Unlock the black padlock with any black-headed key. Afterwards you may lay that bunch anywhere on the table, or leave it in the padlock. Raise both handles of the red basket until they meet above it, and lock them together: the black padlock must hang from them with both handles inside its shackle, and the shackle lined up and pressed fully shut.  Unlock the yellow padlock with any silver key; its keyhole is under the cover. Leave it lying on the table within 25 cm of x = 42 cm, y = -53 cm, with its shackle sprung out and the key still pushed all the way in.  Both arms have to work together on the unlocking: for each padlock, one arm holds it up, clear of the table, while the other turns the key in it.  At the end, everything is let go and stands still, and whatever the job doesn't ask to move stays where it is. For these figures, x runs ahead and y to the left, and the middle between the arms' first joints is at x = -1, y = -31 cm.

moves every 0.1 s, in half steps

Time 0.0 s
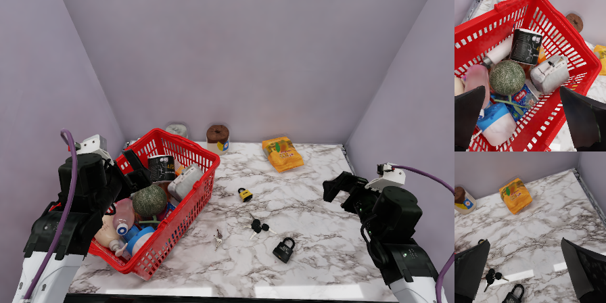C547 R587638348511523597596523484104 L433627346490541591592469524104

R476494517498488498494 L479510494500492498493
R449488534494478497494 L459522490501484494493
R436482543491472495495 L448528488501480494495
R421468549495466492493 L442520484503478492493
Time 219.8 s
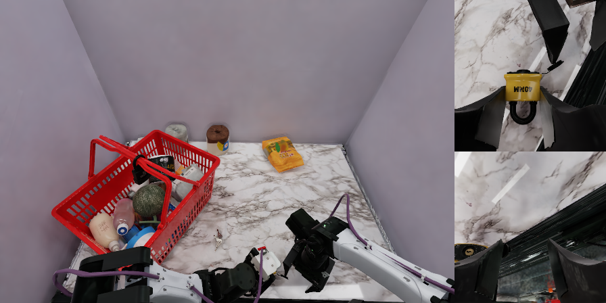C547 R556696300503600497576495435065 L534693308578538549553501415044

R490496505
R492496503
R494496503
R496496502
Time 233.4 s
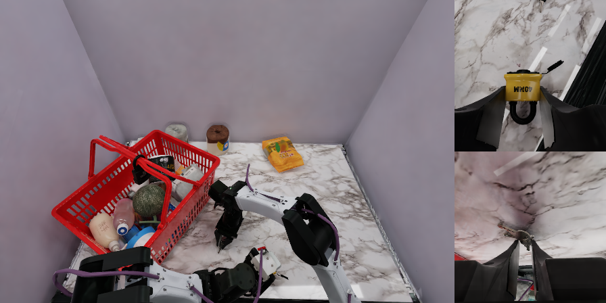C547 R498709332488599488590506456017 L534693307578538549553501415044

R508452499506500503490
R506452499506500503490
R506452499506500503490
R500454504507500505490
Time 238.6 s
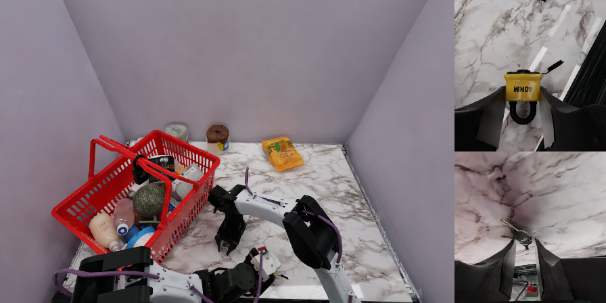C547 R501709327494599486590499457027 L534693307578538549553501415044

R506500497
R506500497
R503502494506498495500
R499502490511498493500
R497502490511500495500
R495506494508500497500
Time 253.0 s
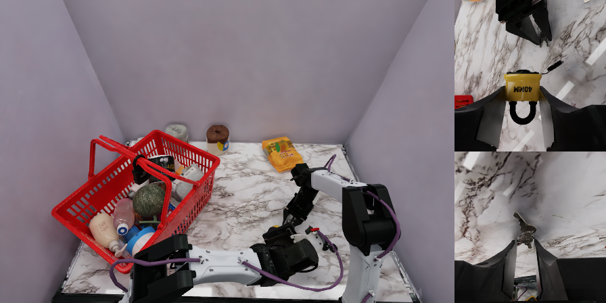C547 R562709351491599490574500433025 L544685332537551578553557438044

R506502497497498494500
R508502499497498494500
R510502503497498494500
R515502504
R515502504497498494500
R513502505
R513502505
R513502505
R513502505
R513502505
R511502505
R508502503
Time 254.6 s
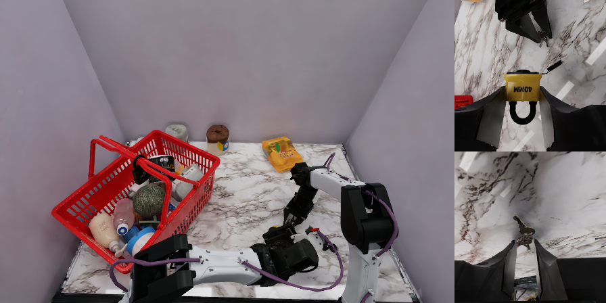C547 R563709352494599489575498434025 L544685332537551578553557438044

hold
hold
R500502500500502500508
R500502500500502500508
R500502500500500502506
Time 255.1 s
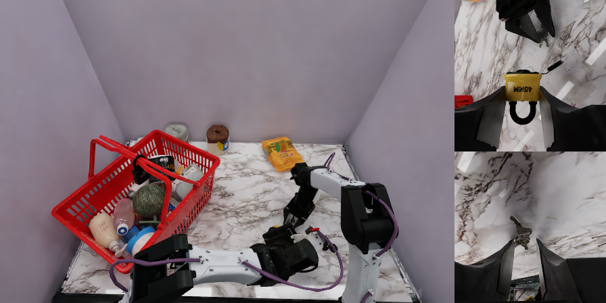C547 R563709351495599488575496434032 L544685332537551578553557438044

R496502502
R496502504
R496502502
R496500502
R496498500
R496494504509492505500
R499492506519484508500
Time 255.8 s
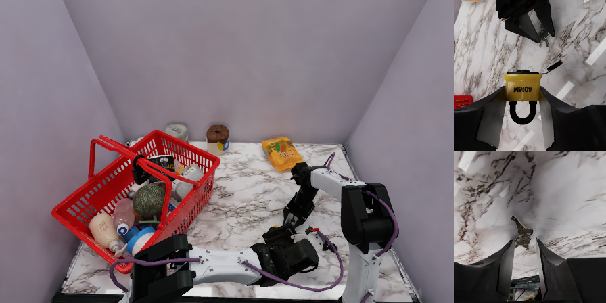C547 R563709352494599489576498435032 L544685332537551578553557438044

R499492508527476509500
R501492510535472510500
R501496510527478507500
R501500510521484504500
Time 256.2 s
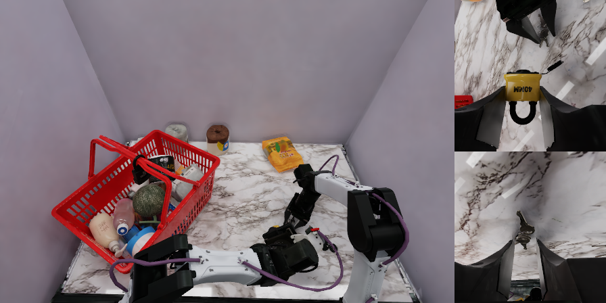C547 R563709351489599499582508443032 L544685332537551578553557438044

R503504512512492503500
R503506512510494501500
R503506512510496499500
R503506512510498499500
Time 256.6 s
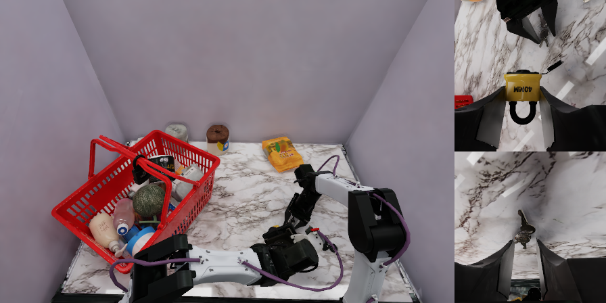C547 R563709351488599499583510445032 L544685332537551578553557438044

R503506512510498499500
R503506512510498499500
R503506512510498499500
R503506512510498499500
R503506512510498499500
R503506512510498497500
R503506512510500497500
R503506512510500497500
R503506512510500497500
R503506512510500497500
R503506512510500497500
R503502512510500497500
R503496512510500497500
R503496512510500497500
R503494512510500497500
R503494512510500497500
R503494512510500497500
R503498512510500497500
R503500512510500497500
R503504512510500497500
R503506512510500497500
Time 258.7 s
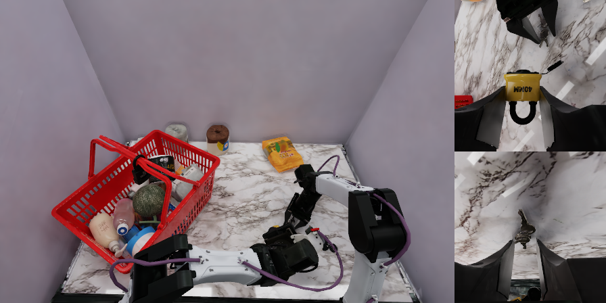C547 R563709351488599500583510446032 L544685332537551578553557438044

R503506512508500497500
R503506512508500497500
R503506512508500497500
R503506512508500497500
R503506512508500497500
R503506512508500497500
R503506512508500497500
R503506512508500497500
R503506512508500497500
R503506512508500497500
R503506512508500497500
R503506512508500497500
R503506512508500497500
R503500512508500497500
R503492512508500497500
R503488512508500497500
R503482512508500497500
R503482512508500497500
R503482512508500497500
R503484512508500497500
R503484512508500497500
R503484512508500497500
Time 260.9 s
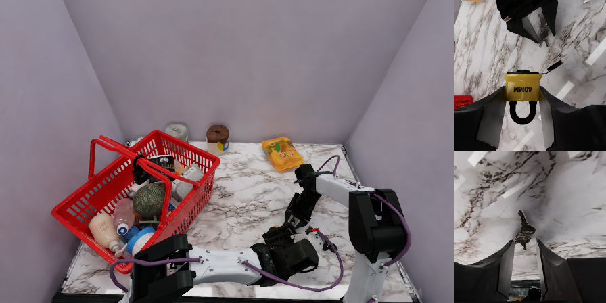C547 R563709352489599501583510446032 L544685332537551578553557438044

R501484510506500499500
R498484504
R496486498
R496490496
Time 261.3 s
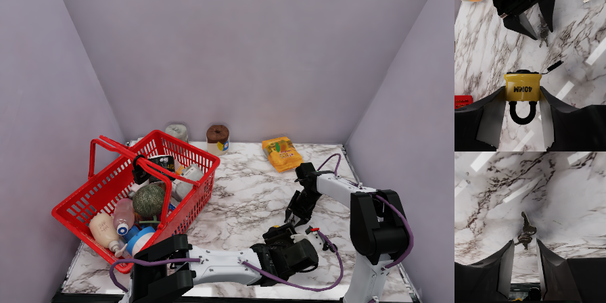C547 R564707353490599505584511446032 L544685332537551578553557438044

R496494496
R495498494
R497500494
R497502492
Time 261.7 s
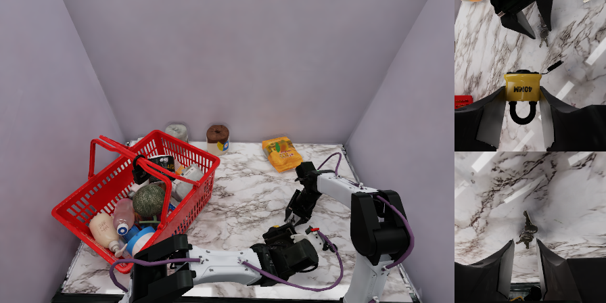C547 R564706354490599505583511446032 L544685332537551578553557438044

R497502494
R498502496
hold
hold
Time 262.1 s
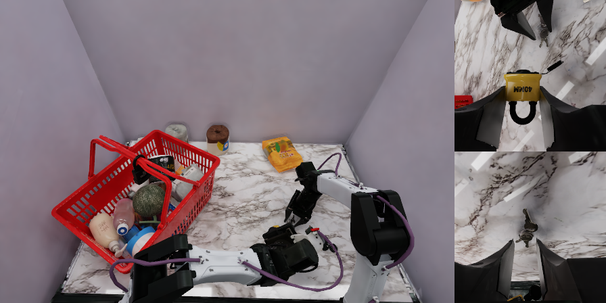C547 R563706353489599504583512446032 L544685332537551578553557438044

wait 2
R500508500
R500514498
R502516498
R502518498
R502522496
R502522496
R501524494
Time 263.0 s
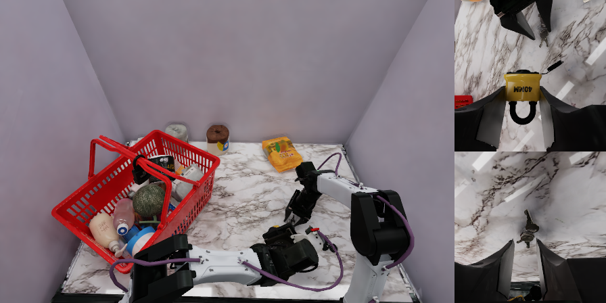C547 R563706354489599505583512446032 L544685332537551578553557438044

R501524492
R501524492
R501524490
R501524490
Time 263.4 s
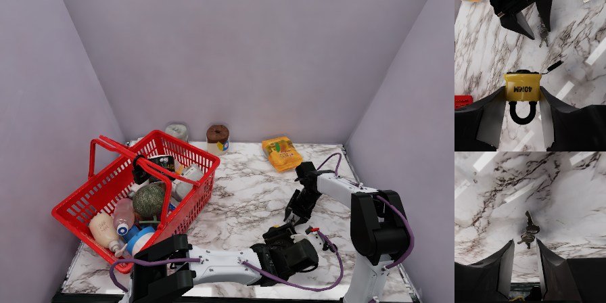C547 R563707354489599506583513446032 L544685332537551578553557438044

R501522490
R501518492
R502512496
R502506498
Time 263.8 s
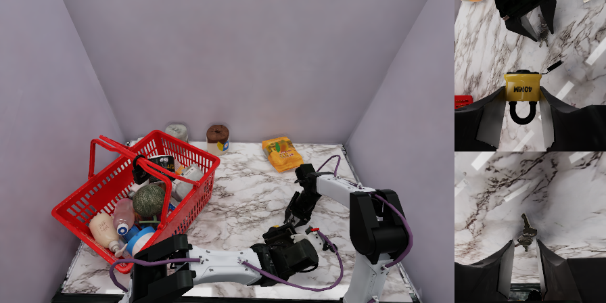C547 R563708353489599504583512446032 L544685332537551578553557438044

R502506498
R502506498
R500506498
R500506498
R500506498
R502506498
R500504498
R500504498
R500504498
R500506498500500498492
R500508498500500498492
R500506498500500500477
R498506500500500500482
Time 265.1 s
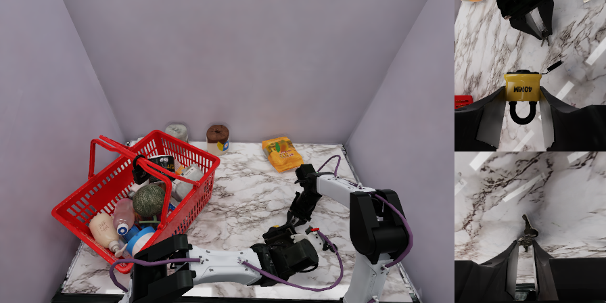C547 R564709352490599504584511446019 L544685332537551578553557438044

R496506502500500500488
R496506502500500500490
R496506502500500500490
R496506502500500500490
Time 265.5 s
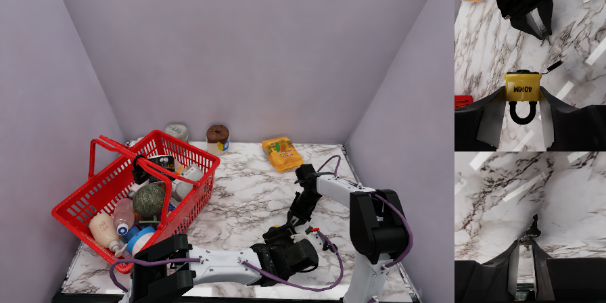C547 R564709352489599504584511446018 L544685332537551578553557438044

R496506502
R496506502
R496506502
R496506502
R498504502
R498506502
R498504502
R496506502
R496506502
R496506502
R496506502
R496506502
R496506502
R496498502
R496492502
R496478502
R496466502
R496452502
R497438506
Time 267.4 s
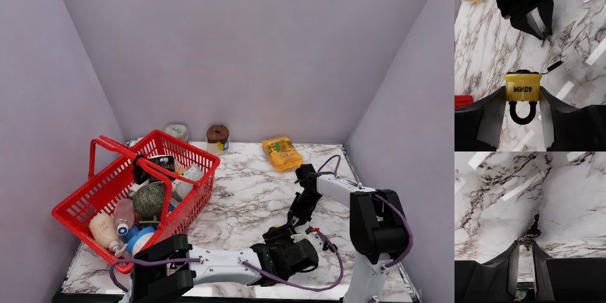C547 R564708352490599502584510446017 L544685332537551578553557438044

R497442510
R497450510
R497458506
R496460504506500501490
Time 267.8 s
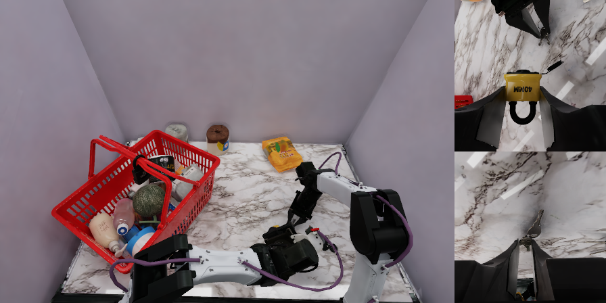C547 R564706352490599501584509446017 L544685332537551578553557438044

R495460509508500501490
R495464511508500501490
R497466512508500501490
R499476510508500501490
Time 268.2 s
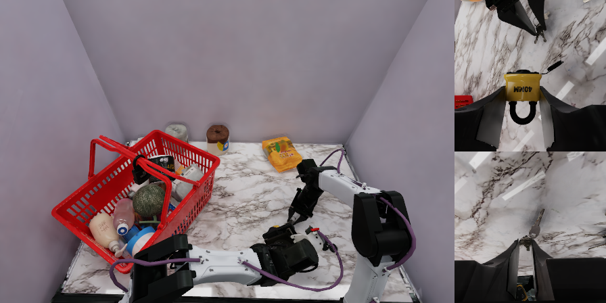C547 R564702353489599503584511446017 L544685332537551578553557438044

R498488502
hold
R500508496
R500510496
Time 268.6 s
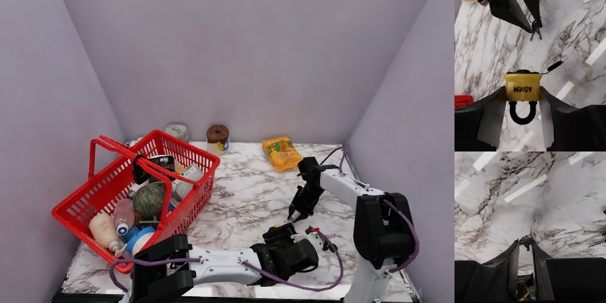C547 R564700354489599506584512446017 L544685332537551578553557438044

R500508496
R500508496
R500508496
R500508496
R499508494
R499508494
R500506496
R500504498
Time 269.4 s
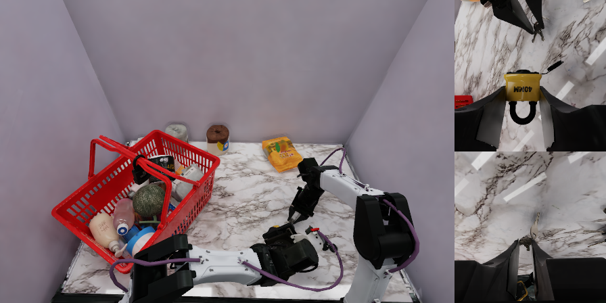C547 R564701353489599504584511446017 L544685332537551578553557438044

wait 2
R504502504498484498490
R511500509498468498490
R515498512498452498490
R518496518500444498490
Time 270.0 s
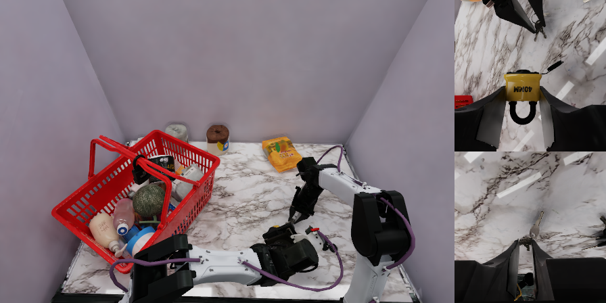C547 R565701354490599502590511457017 L544685332537551578553557438044

R522492518500440498490
R522492516500438498490
R524492514500438498490
R524492514498436498490
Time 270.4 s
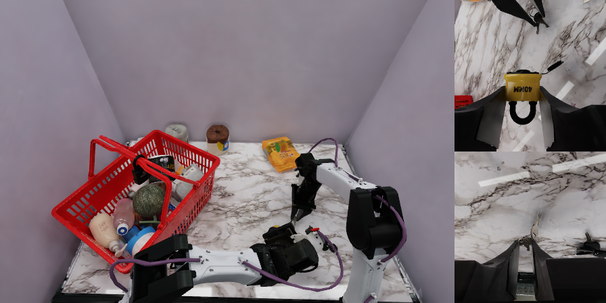C547 R567701356490599500598510483017 L544685332537551578553557438044

R525492511498436496490
R526492513498436496490
R528494513498436496490
R530492513498438496490
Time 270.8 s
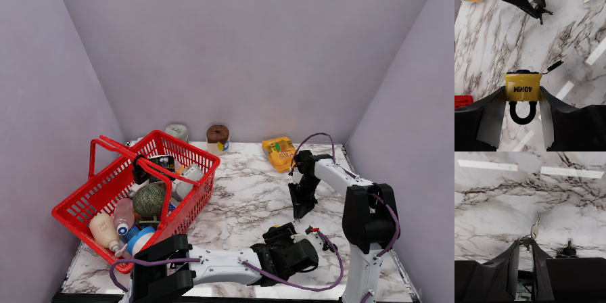C547 R569700358490599497599510512017 L544685332537551578553557438044

R530494513498438496490
R530494513497436494490
R528494513497436494490
R526494515497436494490
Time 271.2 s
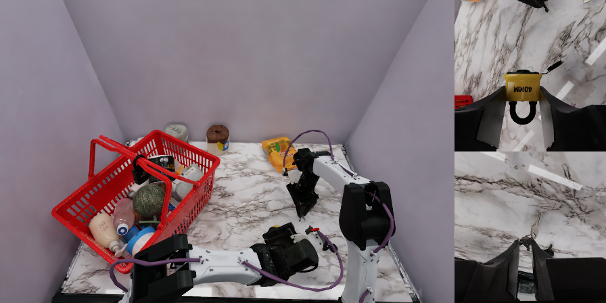C547 R572700359493600494592509538017 L544685332537551578553557438044

R522496518497436494490
R518496518500434496490
R514498519498434496490
R514498519498434496490
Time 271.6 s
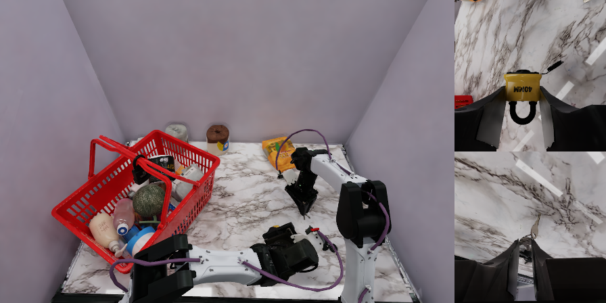C547 R574700361496600492578508563017 L544685332537551578553557438044

R514498521497436494490
R514498521497436494490
R516498520497436494490
R515498523497434494490
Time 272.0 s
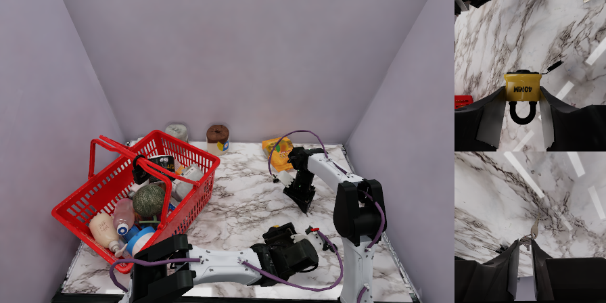C547 R576700364499600492557507582017 L544685332537551578553557438044

R522504518498442496490
R528508513498448496490
R537518504498464496490
R546526495498476496490
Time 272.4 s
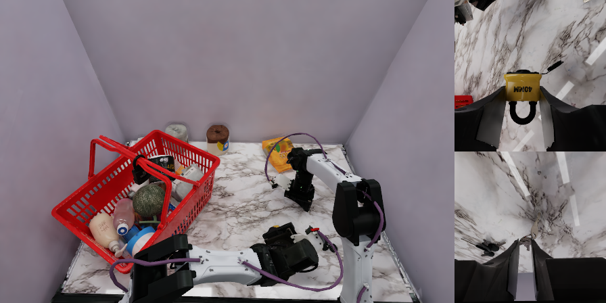C547 R578701364502600491537508593017 L544685332537551578553557438044

R549530489500488498490
R554522494502494498490
R552512500506496499490
R547502507510496499490
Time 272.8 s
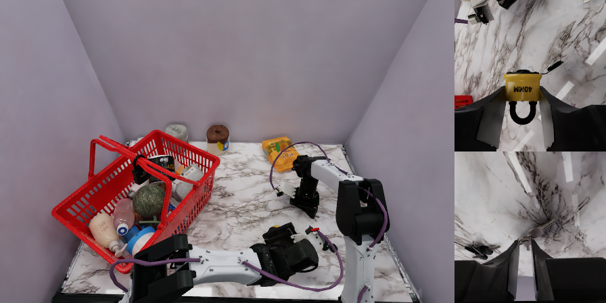C547 R584708361503599487535512593017 L544685332537551578553557438044

R535496506510496499490
R531490507510498499490
R529492507508498499490
R527494505506498499490
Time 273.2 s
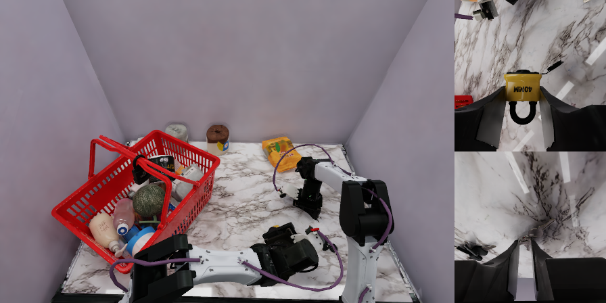C547 R587709361503599489533510594017 L544685332537551578553557438044

R528496503
R530498501
R532500498
R532504498
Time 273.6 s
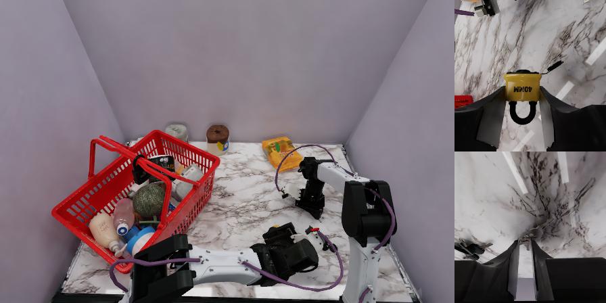C547 R589709361502599490533509594017 L544685332537551578553557438044

R528504499
R522502500
R518502500
R518502500
R518502500
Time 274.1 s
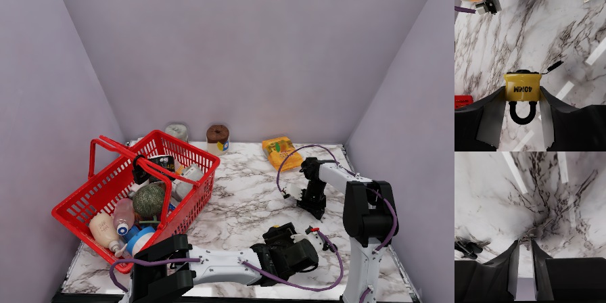C547 R590709361502599490533509594017 L544685332537551578553557438044

R518502500
R516502500
R510502501
R504502500
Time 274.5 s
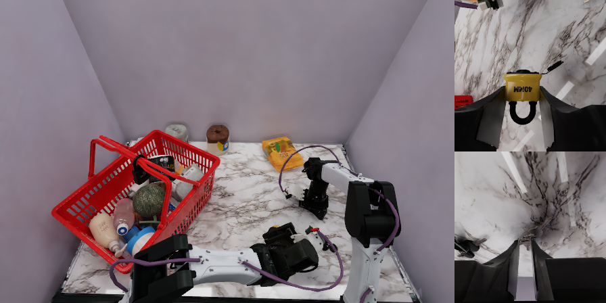C547 R592709360503600491533508594017 L544685332537551578553557438044

hold
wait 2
R506502503500492500490
R513502507500482500490
R521502510500474500490
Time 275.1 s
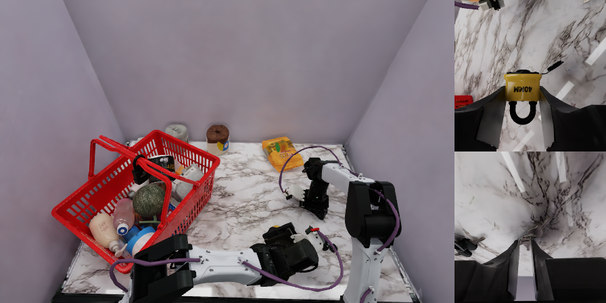C547 R593709361503600491529508595017 L544685332537551578553557438044

R528502513500466500490
R530502515500464500490
R530502515500462500490
R524502514500466500490
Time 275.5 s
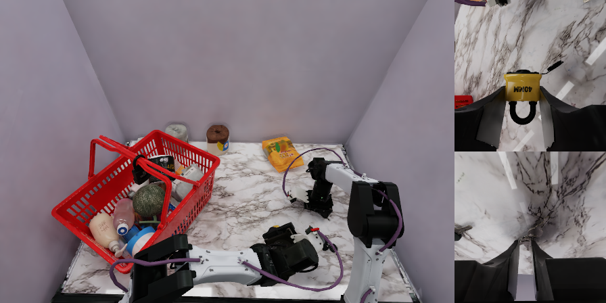C547 R597709362505599491514508599017 L544685332537551578553557438044

R520502514500468500490
R511502511500478500490
R507502509500486500490
R503502506500494500514
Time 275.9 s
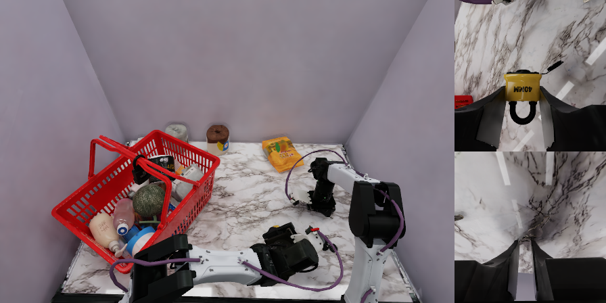C547 R599709363506599491504508600017 L544685332537551578553557438044

R500502504500496500514
R498502504500498500512
R496502502
R496502502
R496502502
R496502502
R496502502
R496502502
R498492502
R498484502
R490476505502500504500
R485466508505500506500
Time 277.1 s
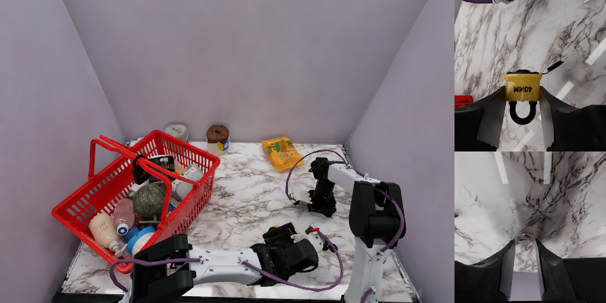C547 R600708364506600493503507600029 L544685332537551578553557438044

R471458513511500509500
R460452517515500512500
R465454514515544510500
R469454513517586506500
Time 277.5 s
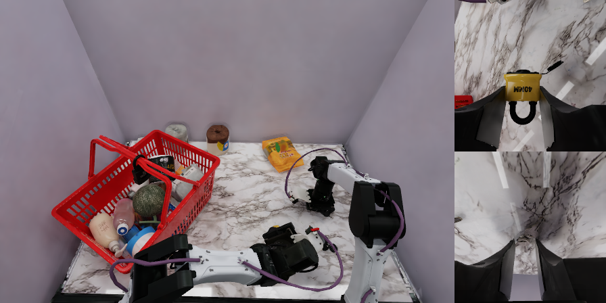C547 R597707365503600494509505599029 L544685332537551578553557438044

R477454513514626502500
R483464506510646501500
R485480496504656502500
R484494484498662504500
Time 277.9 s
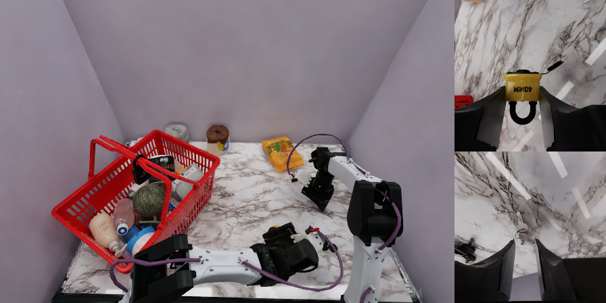C547 R595703368503600501564497577029 L544685332537551578553557438044

R490496481496666504500
R492490485498668504500
R491486493500668502500
R489486495502666502500
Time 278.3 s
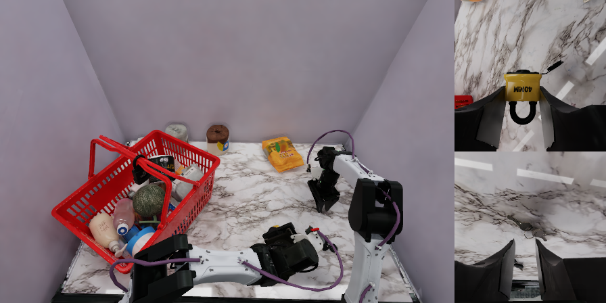C547 R596704366503600499599498512029 L544685332537551578553557438044

R488488499502666502500
R486490502502666502500
R488488501502666502500
R490490499502666502500
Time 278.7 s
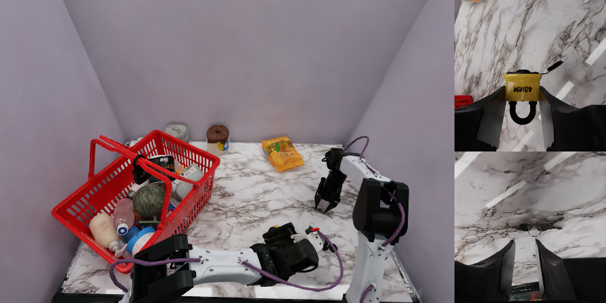C547 R595705366502600496581496442029 L544685332537551578553557438044

R490484503504666500500
R493472511508666497500
R496460521511666493500
R499456524513668493500
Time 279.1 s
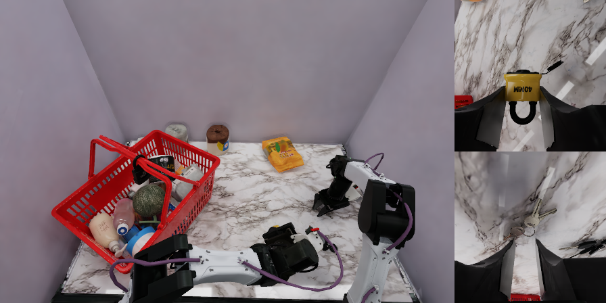C547 R594707364500600493520493402029 L544685332537551578553557438044

R502460522513626494500
R504466518511582495500
R506470517510546497500
R506472513508526497500
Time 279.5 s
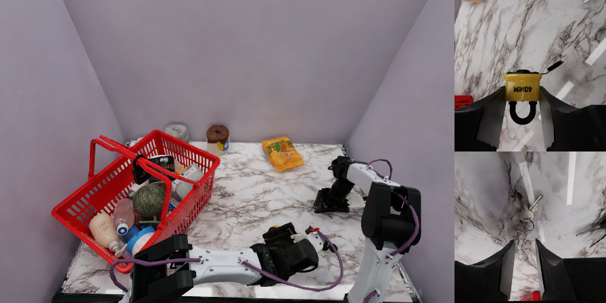C547 R594706366500600495481495402029 L544685332537551578553557438044

R505472508508516497500
R505472506506512497500
R504474504506508499500
R504480502
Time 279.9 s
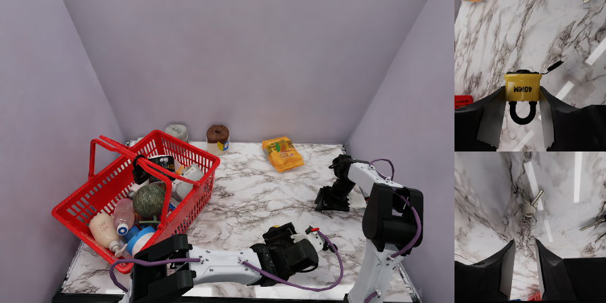C547 R594703367500600498475498403029 L544685332537551578553557438044

R502490498
R499500494
R497504494
R497504494
R497504494
